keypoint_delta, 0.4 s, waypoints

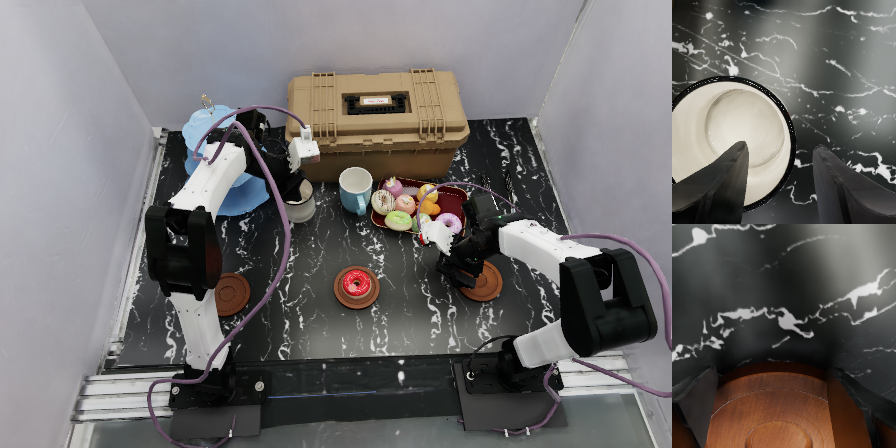R 264 910 413, -36 92 11, 29 0 96, 58. L -110 788 571, 69 71 16, 22 1 -97, 35. Camera 934, -2 86 52, 100 2 0

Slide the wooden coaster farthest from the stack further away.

R494458514474496510510492534 L499501499497502502499502494
